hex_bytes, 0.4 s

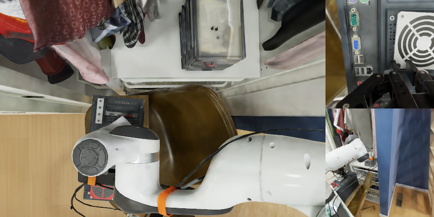R -99 808 -84, 0 100 0, -100 0 10, 21. Camera 731, 8 100 2, 100 -8 0

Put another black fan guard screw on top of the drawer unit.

8017FE803800800800C58
